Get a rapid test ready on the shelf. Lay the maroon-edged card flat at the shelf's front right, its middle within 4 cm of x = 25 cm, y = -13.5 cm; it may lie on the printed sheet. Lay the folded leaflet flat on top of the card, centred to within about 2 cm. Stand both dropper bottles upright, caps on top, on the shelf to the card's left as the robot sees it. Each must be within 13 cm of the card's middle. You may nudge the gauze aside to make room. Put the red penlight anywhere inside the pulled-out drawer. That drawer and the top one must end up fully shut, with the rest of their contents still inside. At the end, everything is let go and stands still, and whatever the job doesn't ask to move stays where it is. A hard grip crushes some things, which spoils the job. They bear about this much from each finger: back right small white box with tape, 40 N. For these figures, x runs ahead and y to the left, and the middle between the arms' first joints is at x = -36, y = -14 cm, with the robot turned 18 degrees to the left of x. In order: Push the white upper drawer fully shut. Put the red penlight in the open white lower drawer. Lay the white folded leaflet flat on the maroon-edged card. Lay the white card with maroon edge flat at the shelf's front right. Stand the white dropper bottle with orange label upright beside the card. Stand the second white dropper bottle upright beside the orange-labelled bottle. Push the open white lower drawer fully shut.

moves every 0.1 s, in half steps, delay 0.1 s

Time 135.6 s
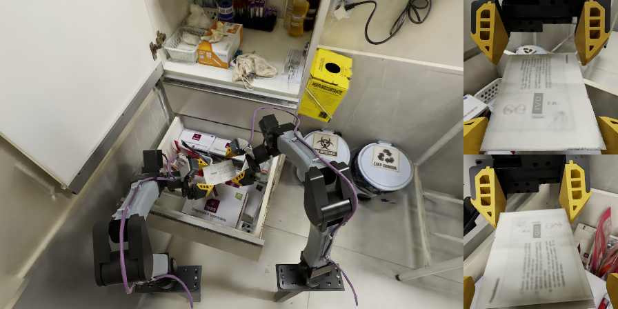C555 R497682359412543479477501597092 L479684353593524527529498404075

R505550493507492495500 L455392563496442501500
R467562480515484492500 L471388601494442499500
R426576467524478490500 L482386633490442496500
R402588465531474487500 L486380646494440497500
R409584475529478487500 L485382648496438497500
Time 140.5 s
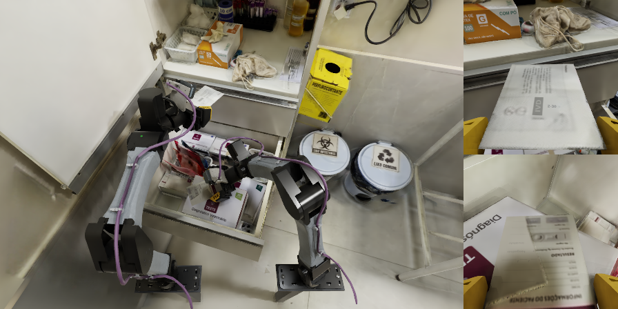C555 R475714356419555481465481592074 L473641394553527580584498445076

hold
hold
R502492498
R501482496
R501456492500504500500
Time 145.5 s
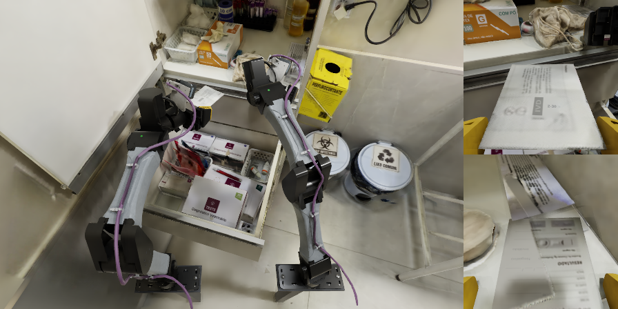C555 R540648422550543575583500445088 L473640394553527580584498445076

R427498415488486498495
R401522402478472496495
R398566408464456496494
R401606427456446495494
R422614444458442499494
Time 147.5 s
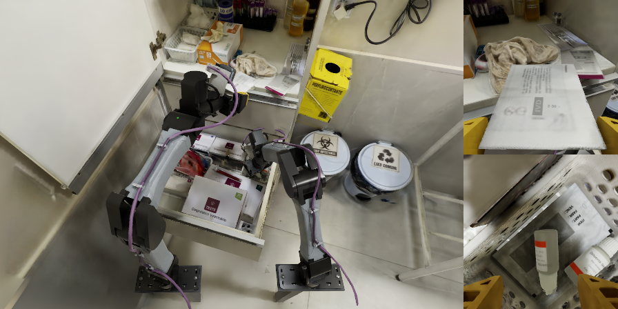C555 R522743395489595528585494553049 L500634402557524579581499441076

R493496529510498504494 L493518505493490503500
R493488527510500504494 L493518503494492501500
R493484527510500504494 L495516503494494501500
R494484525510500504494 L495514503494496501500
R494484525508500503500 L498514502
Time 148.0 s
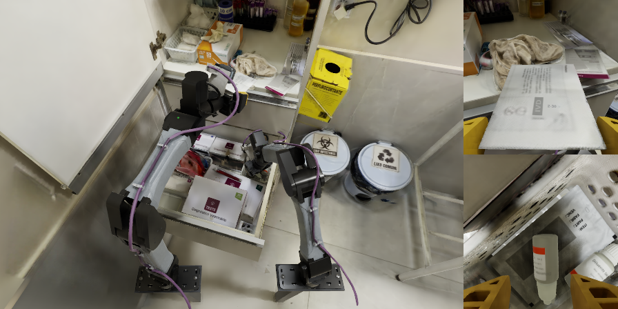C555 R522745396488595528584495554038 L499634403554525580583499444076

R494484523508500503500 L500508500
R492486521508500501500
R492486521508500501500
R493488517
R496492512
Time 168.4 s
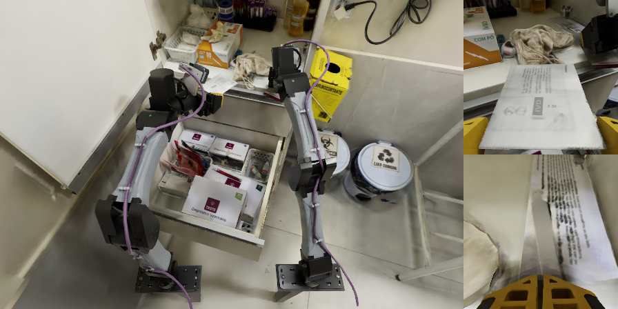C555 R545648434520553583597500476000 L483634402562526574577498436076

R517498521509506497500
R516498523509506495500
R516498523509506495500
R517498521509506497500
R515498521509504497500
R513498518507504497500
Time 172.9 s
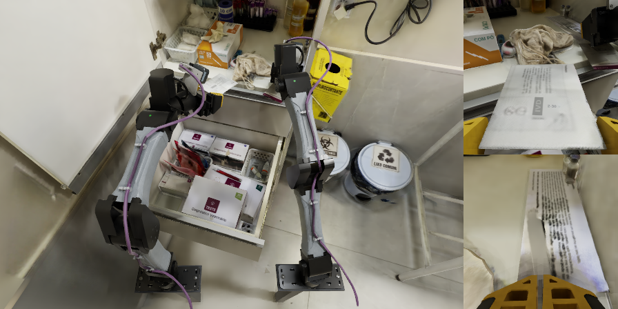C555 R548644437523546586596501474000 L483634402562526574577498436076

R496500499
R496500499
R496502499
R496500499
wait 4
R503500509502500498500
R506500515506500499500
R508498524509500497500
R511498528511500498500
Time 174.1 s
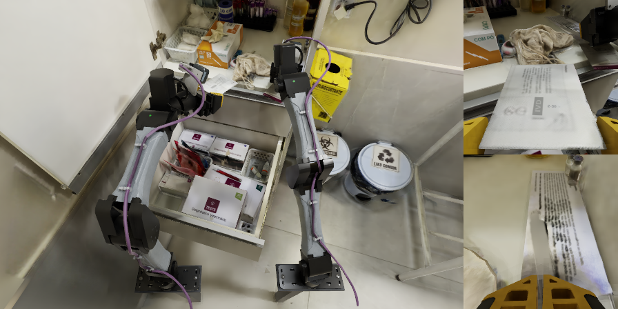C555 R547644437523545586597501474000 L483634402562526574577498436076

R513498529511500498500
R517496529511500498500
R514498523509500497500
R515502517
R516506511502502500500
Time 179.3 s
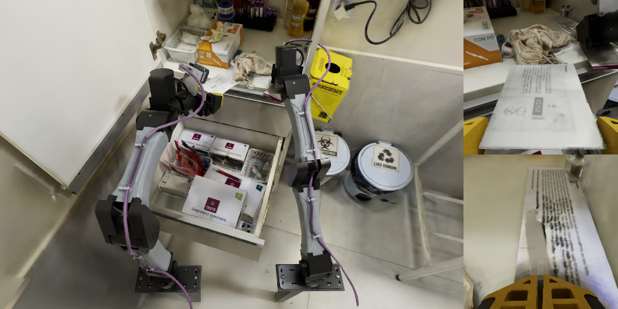C555 R549648441523545586597500474000 L483634402562526574577498436076

R490500498
R489500494498498502500
R487500492
R485500491496498501500
R484500487495498503500
R482502485493498503500
R481498483495498505500
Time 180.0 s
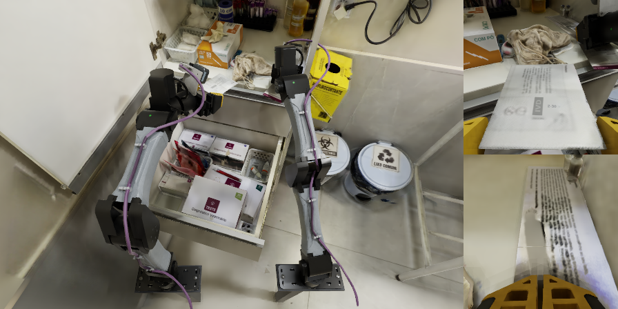C555 R549648441524545586596500473000 L483634402562526574577498436076

R479498482493496505500
R477498480493496505500
R475498478491496505500
R477498480493496503500
R477498482493494503500
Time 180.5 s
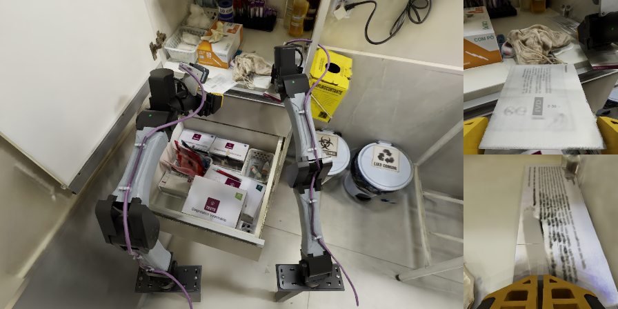C555 R549648440525546585596501472000 L483634402562526574577498436076

R477498482493494503500
R476498484493492503500
R476498484493492503500
R476498484493492503500
R478498486493494503500
R483498491495494503500
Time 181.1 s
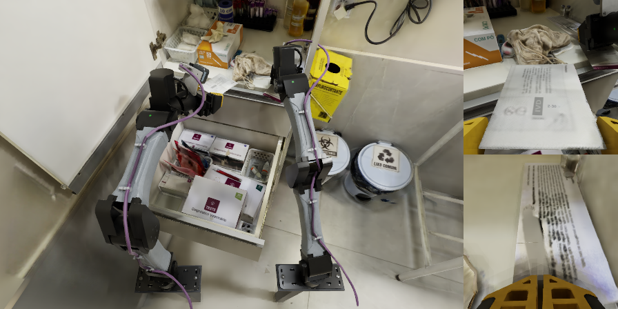C555 R548648438525547585596500472000 L483634402562526574577498436076

R488498498
R491498503
R493498503
R493496503
R493496503
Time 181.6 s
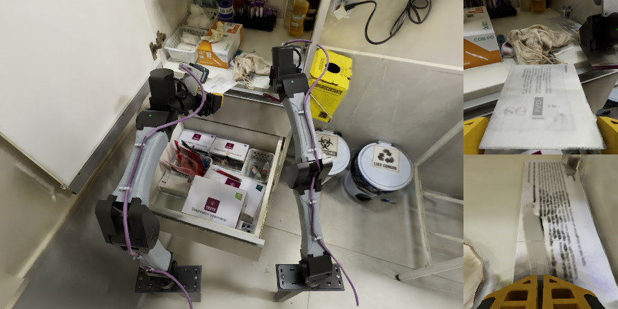C555 R547648437524549584596500473000 L483634402562526574577498436076

R493498505
R495498503
R497500504
R497500504
hold
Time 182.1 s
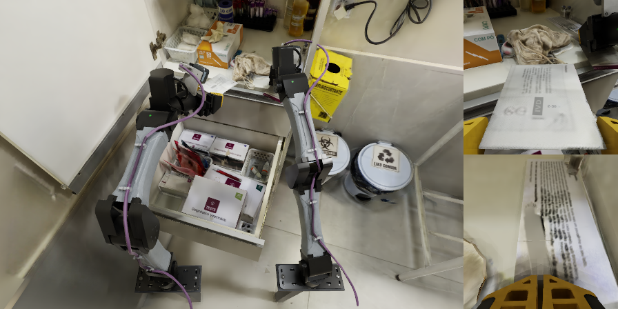C555 R547648437523549584596500473000 L483634402562526574577498436076

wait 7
R500500500
R498500498
R499500496
R499502492498500502500
R498500489
R498500488
R498502488
R500500486496502499500
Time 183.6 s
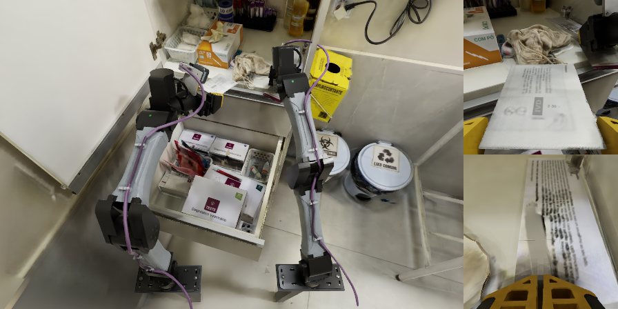C555 R546648436521550584597502474000 L483634402562526574577498436076

R500498488
R503500494
R508502501
R510500502500506498500
R511500508503506496500
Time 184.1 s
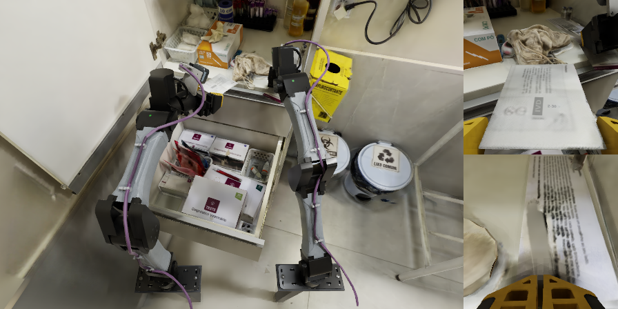C555 R545648433519553583597502476000 L483634402562526574577498436076

R511500508505508497500
R513500508505508497500
R511500510505506497500
R509500506
R510500504
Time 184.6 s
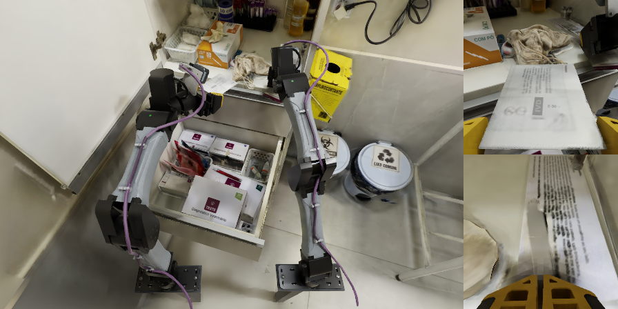C555 R544648434519552583597502476000 L483634402562526574577498436076

R510500504
R510500502
R509500497
R509500497
R509500497
R511498496
R511496494501502496500
R512490492
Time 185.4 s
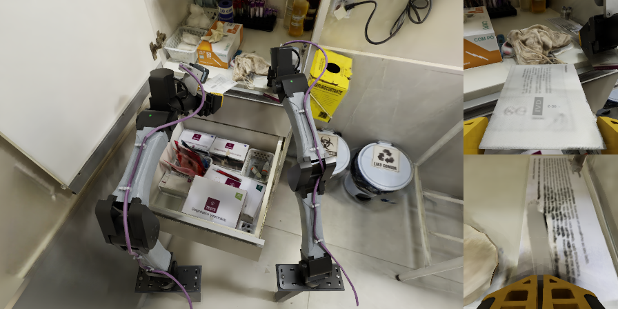C555 R545648435520551584597502475000 L483634402562526574577498436076

R512484490503502494500
R514484490503502494500
R512478490503502492500
R512472488503502492500
R512468488504502490500
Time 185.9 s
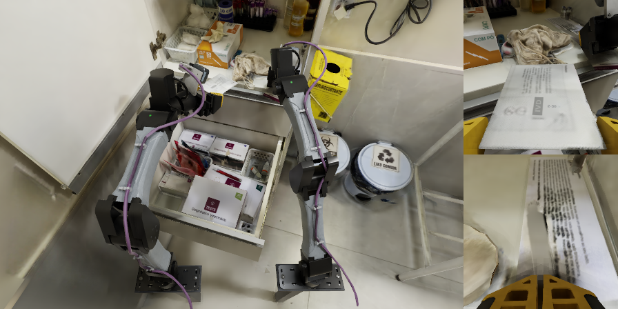C555 R545648435520550584597503475000 L483634402562526574577498436076

R512468488503502492500
R512468488503502492500
R512470488503502492500
R510470491505502495500
R510470491505502495500
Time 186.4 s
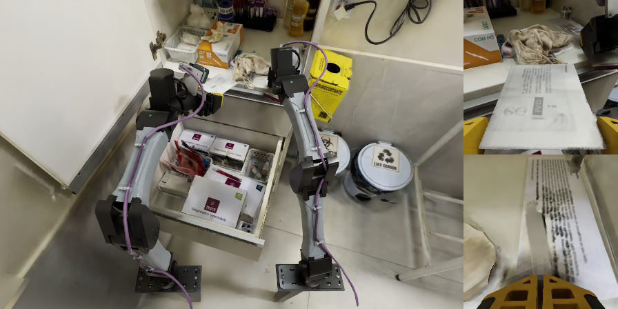C555 R545648434521550584597501475000 L483634402562526574577498436076

R510470491507500495500
R507470493507500495500
R507472495507500497500
R505472495506502499500
R505472495508502501500
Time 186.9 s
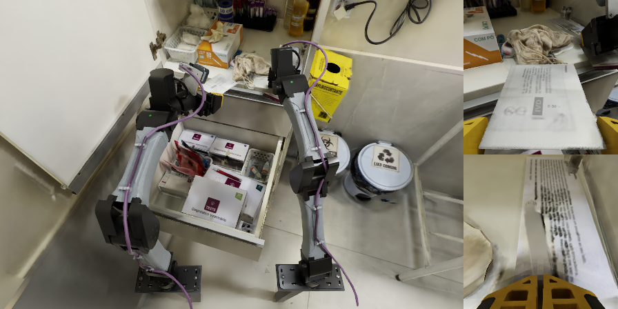C555 R546648434523550583597498475000 L483634402562526574577498436076

R503472496508500501500
R500476498508500503500
R500478500508500503500
R498480500508500503500
R498482500506500503500
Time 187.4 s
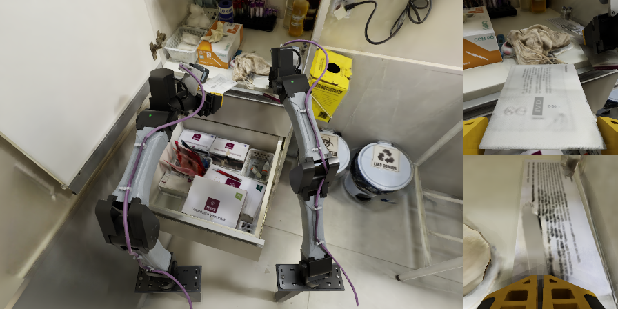C555 R546647433523550584597498474000 L483634402562526574577498436076

R498486502
R499494504
R499496506
R499500506
R497502506
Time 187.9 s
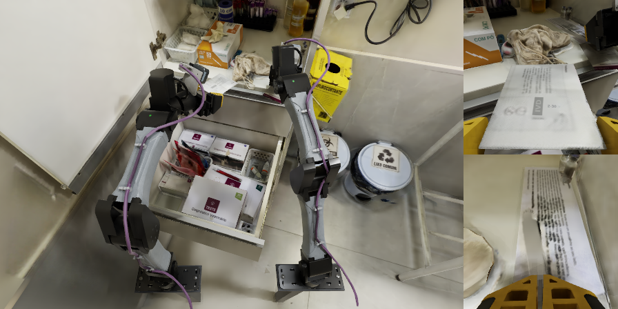C555 R546644433523548585597499474000 L483634402562526574577498436076

R497512506
R497518506
R497518506
R497518506
R499518506
R496516499498502500506
R493514493498504500506
R485506467498510500509
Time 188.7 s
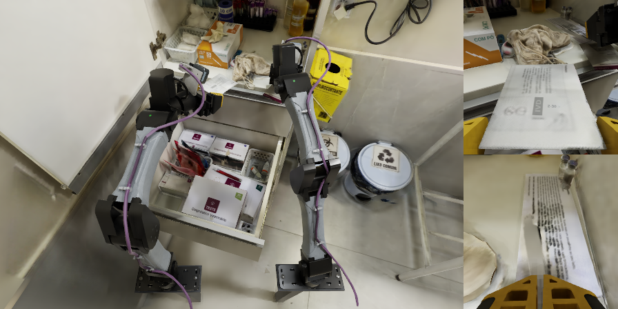C555 R546644433523548585597499474001 L483634402562526574577498436076

R476476439506516499508
R468454415508522499517
R465450407510524500514
R475452417510528500526
R493466422507530497520
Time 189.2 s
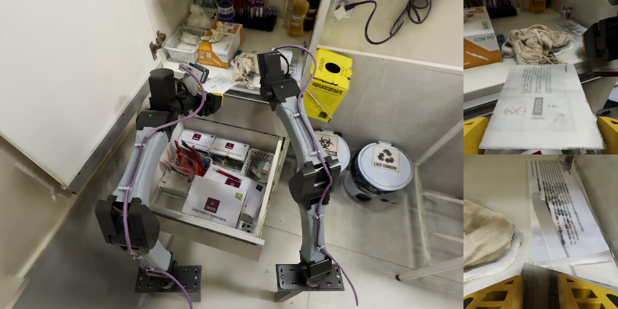C555 R538644424530547583594499467026 L483634402562526574577498436076

R504472430503530496529
R508478430499530496520
R506476430499528496528
R503470432501526496519
R502482441499524496521
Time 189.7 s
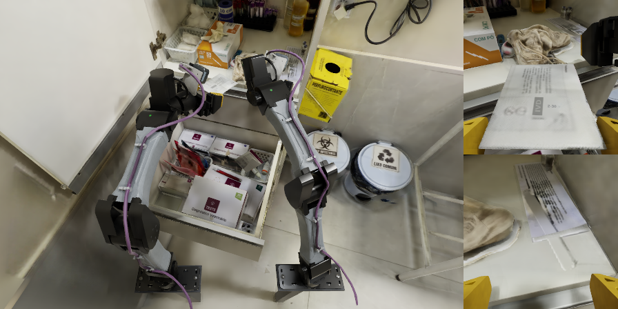C555 R535641416540544580589501455068 L483634402562526574577498436076

R505498448493522493512
R506510463491518490510
R507526473488514490505
R505530481486510489500
R505524485488506490500
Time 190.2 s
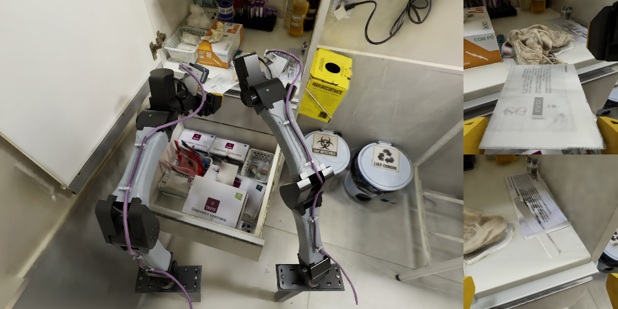C555 R534635409547542577584505446092 L483634402562526574577498436076

R504518487489504490500
R504516487489504490500
R504516487489504490500
R502514488491502490500
R501510492495502493500
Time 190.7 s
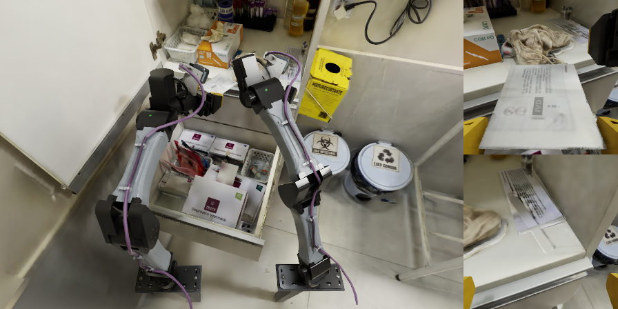C555 R534637408550543575583501444092 L483634402562526574577498436076

R501508496
R502502498
hold
hold
hold
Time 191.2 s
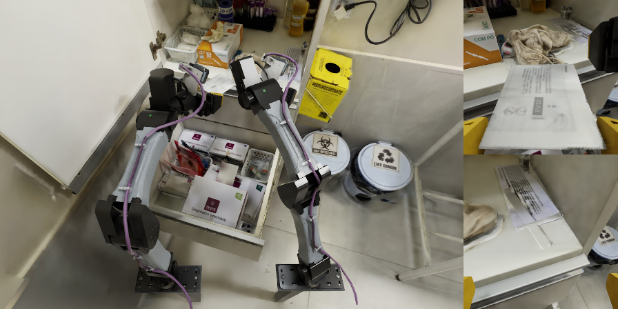C555 R534638408551543574583498444092 L483634402562526574577498436076

R501510496498498502500
R499518494495498503500
R496538487490496509500
R495538479491494517500
R490566466484490526500
R484582461478488533500
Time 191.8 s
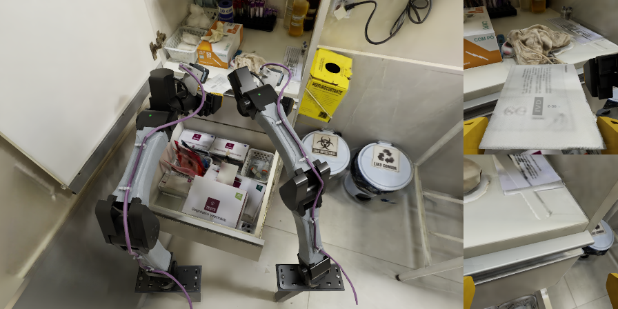C555 R535649406554550568582487445092 L483634402562526574577498436076

R474598459473488540500
R468606462470488544500
R453614464466488545500
R444614462464488545500
R427608465464488545500
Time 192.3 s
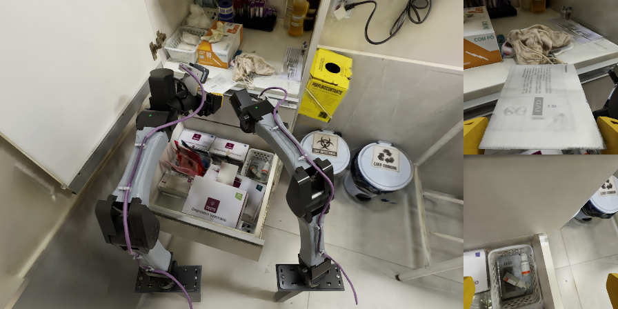C555 R531677396541575552587483454092 L483634402562526574577498436076

R415612465460488542500
R394618468461488538500
R378634467456488533500
R368634466456490531500
R363618469459492530500
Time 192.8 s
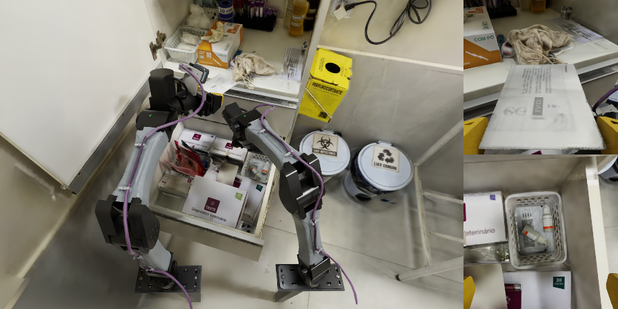C555 R517698390524591534592489463092 L483634402562526574577498436076

R374594479467496527500
R384584480472498524500
R422572483479500519500
R454562486484502513500
R477540492488504510500
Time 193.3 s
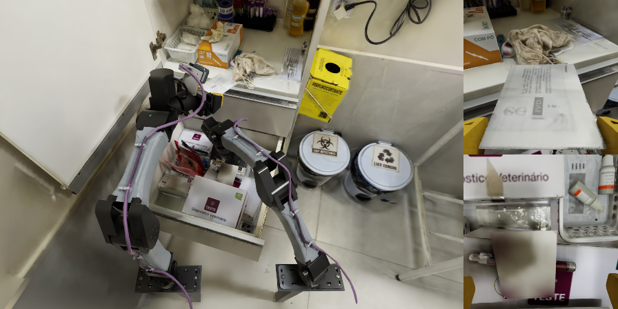C555 R497717387514597521595493469092 L483634402562526574577498436076

R484528501492504509500
R484524501494502509500
R484518501494502509500
R484512501496502510500
R486512502494502509500
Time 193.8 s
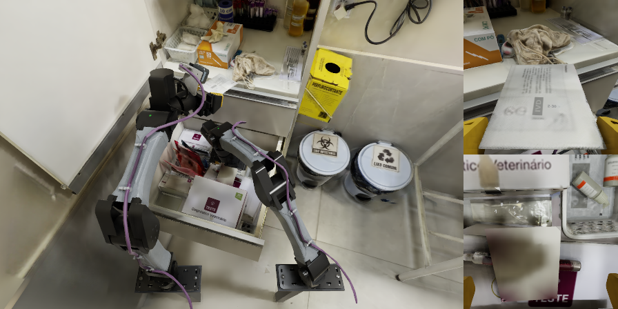C555 R496720386514597518595492469092 L483634402562526574577498436076

R486512502494502509500
R486512502494502509500
R488510502497502508500
R491504503499502506500
R495498503
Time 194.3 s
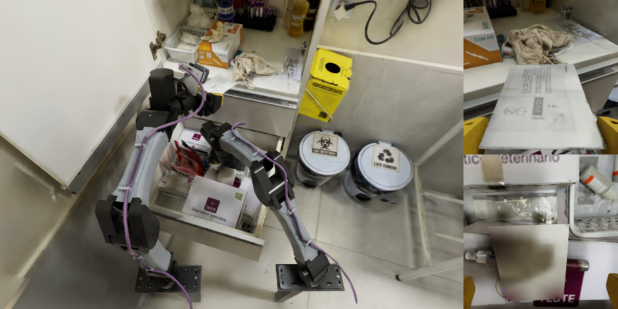C555 R494722386512598516595494468092 L483634402562526574577498436076

R497498504
R499496504
R500496502
hold
hold
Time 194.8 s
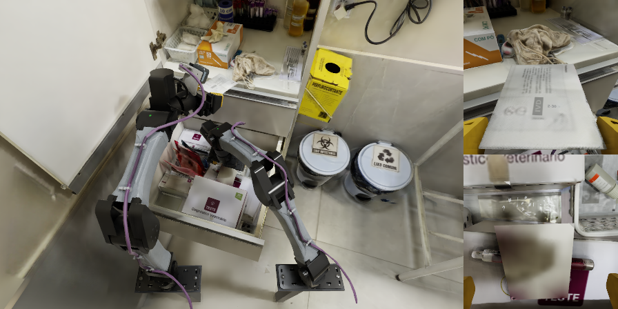C555 R493722386510598516595496468092 L483634402562526574577498436076

hold
R503516507 L500500500500500500509
R502532512
R503548517500498500500
R503558519
R508554515
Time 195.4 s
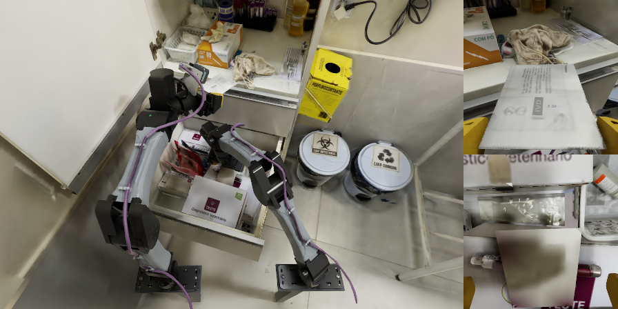C555 R492726388509598517595496468092 L483634402562526574577498436076

R512550512
R513546506
R516546503
R515538496494496497500
R515532494494496497500
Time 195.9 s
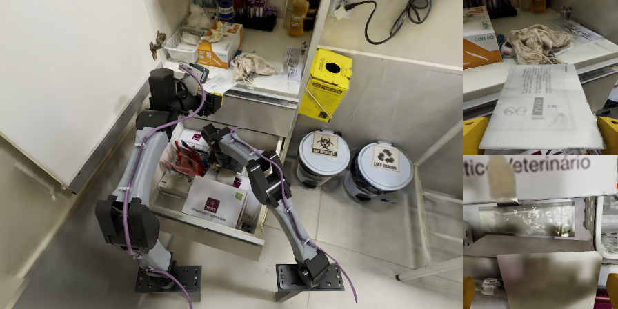C555 R492731391508598519594498467092 L483634402562526574577498436076

R515524494494496497495
R515520494494496497495
R515520492494496497495
R516520490494496497495
R513516492494496497495
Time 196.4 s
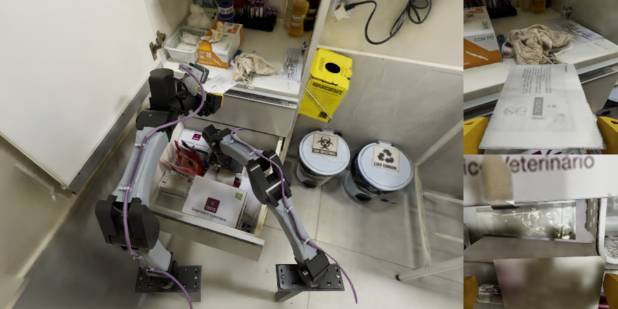C555 R493733391508598518594498467087 L483634402562526574577498436076

R507506497496498497495
R500500500500498500495
R498498500500500500495
R498498502500500500495
R498498500500500500495
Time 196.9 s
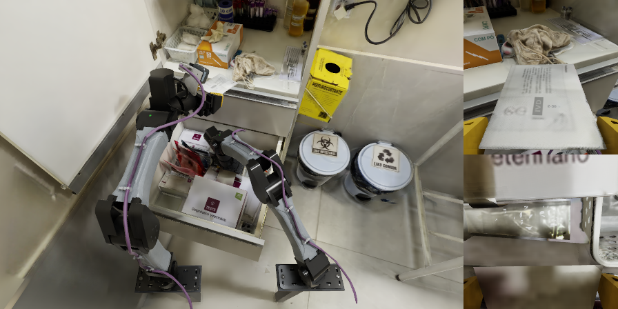C555 R494735390509598516595497468078 L483634402562526574577498436076

R498498502500500500495
R498498502502500500495
R498498502502500500495
R498498502502500500495
R498498502500500500509
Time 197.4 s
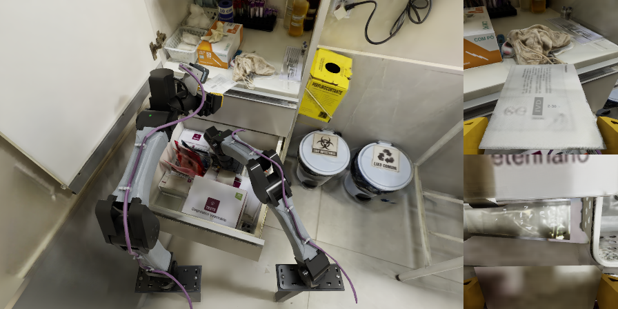C555 R494735390509598516595497468074 L483634402562526574577498436076

hold
hold
hold
hold
R500492500
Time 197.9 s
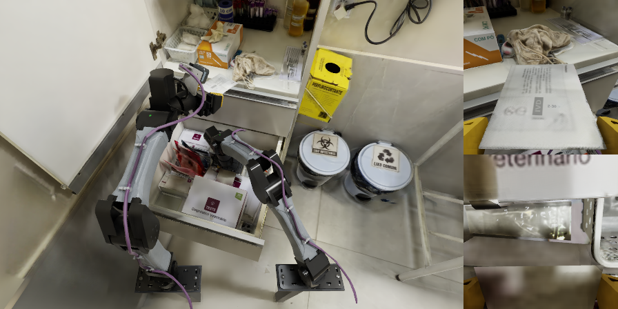C555 R494735390509598517595497468074 L483634402562526574577498436076

R500484500
R500466500
R502450500
R509436493505492497500
R518428487509484495500
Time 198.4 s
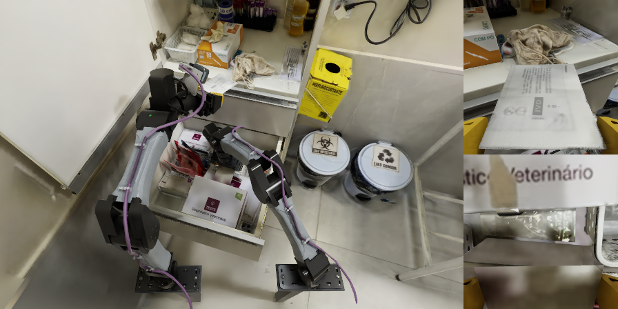C555 R492731392507598519595499468074 L483634402562526574577498436076

R529410483521468493500
R530376491537456496500
R523360506552448503500
R517360519559442508500
R520388515557438514500
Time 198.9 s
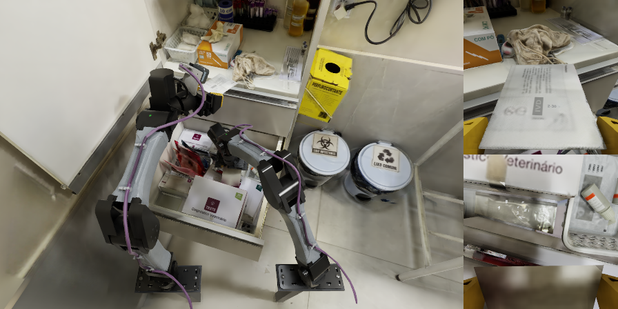C555 R498720386505596527599498490074 L483634402562526574577498436076

R522412512554434515500
R527428507551428523500
R522430504550420529500
R514426500553414535500
R507420495554408540500
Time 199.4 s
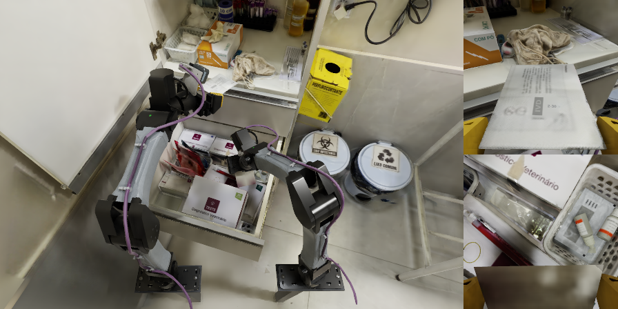C555 R509714382482589543596505529074 L483634402562526574577498436076

R502420488556404540500
R499420482556402540500
R498422473556400540500
R502422464556400540500
R499426459553410535500
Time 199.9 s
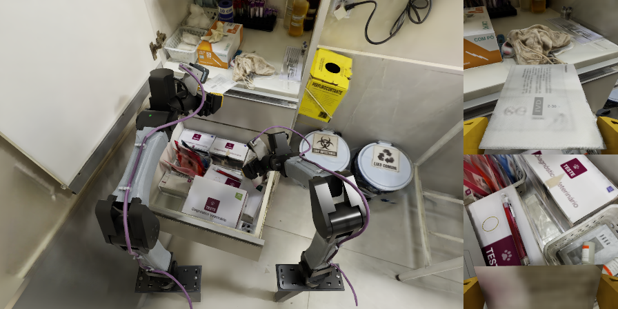C555 R517710380444573539568514572074 L483634402562526574577498436076

R495434457547420532500
R487448455534436524500
R487460459523452520500
R487468471515468517500
R489474480510480514500
